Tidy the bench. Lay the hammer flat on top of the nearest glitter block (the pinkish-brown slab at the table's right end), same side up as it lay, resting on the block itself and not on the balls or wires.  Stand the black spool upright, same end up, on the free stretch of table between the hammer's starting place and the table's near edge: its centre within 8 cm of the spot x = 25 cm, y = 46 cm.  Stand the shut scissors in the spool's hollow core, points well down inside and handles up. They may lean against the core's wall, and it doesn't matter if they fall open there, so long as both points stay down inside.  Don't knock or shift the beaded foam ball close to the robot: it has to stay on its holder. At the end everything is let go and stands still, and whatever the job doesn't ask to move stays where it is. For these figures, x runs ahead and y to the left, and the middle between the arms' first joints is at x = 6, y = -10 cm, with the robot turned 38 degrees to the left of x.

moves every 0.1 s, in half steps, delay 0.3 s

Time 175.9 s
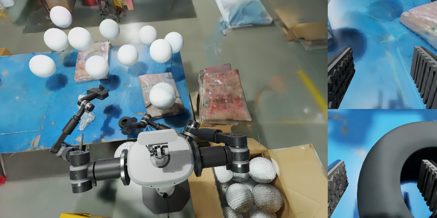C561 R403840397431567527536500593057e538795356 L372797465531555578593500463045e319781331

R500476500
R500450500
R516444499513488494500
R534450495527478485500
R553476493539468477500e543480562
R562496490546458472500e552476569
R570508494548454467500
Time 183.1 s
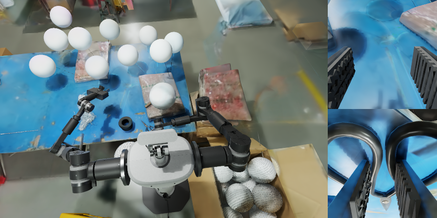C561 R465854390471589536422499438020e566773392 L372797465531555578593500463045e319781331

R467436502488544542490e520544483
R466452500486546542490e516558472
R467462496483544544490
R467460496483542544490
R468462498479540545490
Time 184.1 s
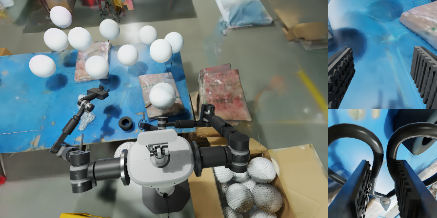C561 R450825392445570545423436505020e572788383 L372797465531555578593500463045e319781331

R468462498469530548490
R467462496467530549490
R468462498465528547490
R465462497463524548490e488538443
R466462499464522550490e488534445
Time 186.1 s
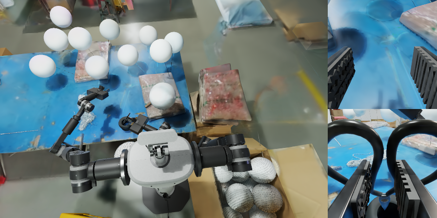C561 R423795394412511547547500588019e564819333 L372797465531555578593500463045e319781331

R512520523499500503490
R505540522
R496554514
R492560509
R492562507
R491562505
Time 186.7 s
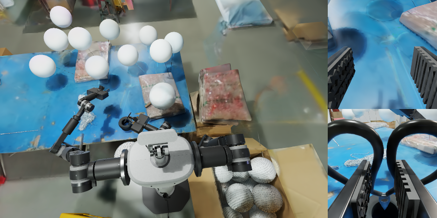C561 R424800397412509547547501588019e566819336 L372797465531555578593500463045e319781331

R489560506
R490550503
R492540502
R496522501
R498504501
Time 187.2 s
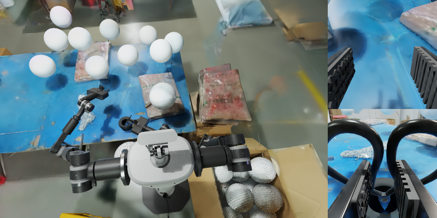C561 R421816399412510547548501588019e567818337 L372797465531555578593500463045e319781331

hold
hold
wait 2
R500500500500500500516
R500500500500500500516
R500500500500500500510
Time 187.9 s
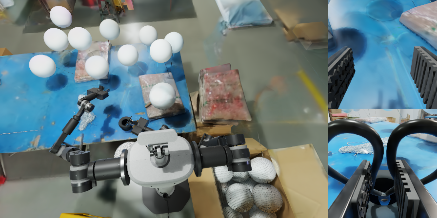C561 R421820399412510547548501588019e567818338 L372797465531555578593500463045e319781331

hold
hold
hold
R502510499
R504520499
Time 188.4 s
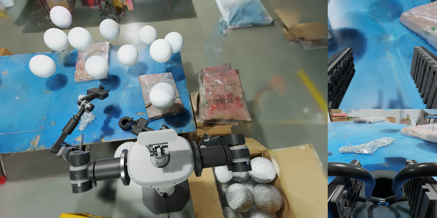C561 R421820399412510547548501588034e567818338 L372797465531555578593500463045e319781331

R507530496
R509536495
R522534489
R532528483
R556518471
R575510461
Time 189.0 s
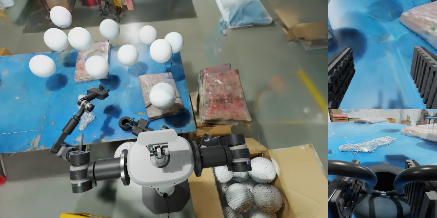C561 R422824399412509547547501588034e569819337 L372797465531555578593500463045e319781331

R572510462
R559508468
R532504483
R513504494
R502502499
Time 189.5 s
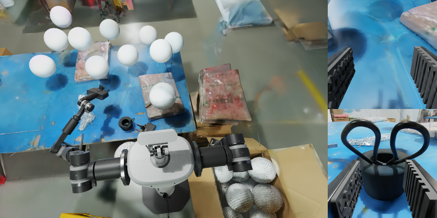C561 R436827391412509547547501588034e582823330 L372797465531555578593500463045e319781331

hold
hold
hold
hold
hold
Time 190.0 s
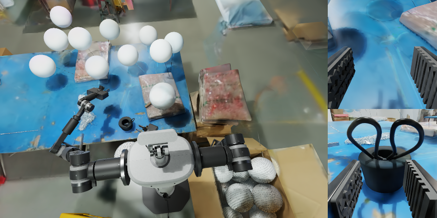C561 R439827389412509547547501588034e586824328 L372797465531555578593500463045e319781331

hold
hold
hold
hold
hold
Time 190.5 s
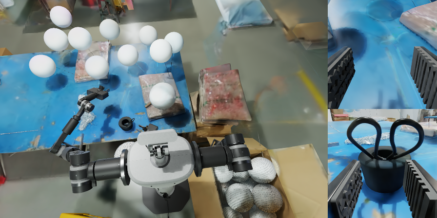C561 R439827389412509547547501588034e586824328 L372797465531555578593500463045e319781331

hold
hold
hold
hold
hold
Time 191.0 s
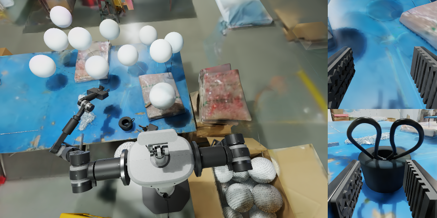C561 R439827389412509547547501588034e586824328 L372797465531555578593500463045e319781331

done
